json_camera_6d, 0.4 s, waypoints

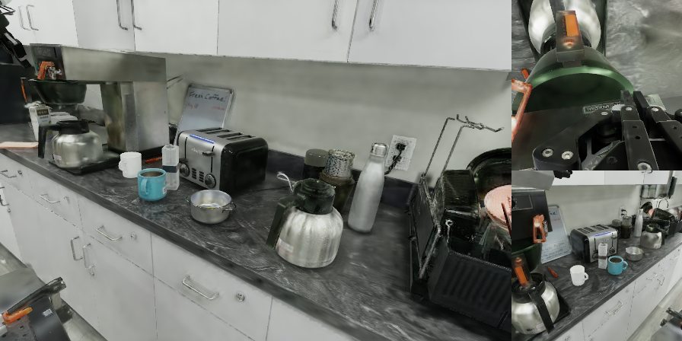R -777 -360 846, 4 64 77, -84 -39 36, 7. Camera 396, 9 -94 -34
{"arm": {"position": [-0.777, -0.360, 0.846], "rotation": [-0.535, 0.664, -0.522, -0.844, -0.393, 0.365], "gripper": 0.007}}

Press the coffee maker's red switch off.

{"arm": {"position": [-0.773, -0.357, 0.867], "rotation": [-0.546, 0.663, -0.512, -0.837, -0.412, 0.359], "gripper": 0.007}}
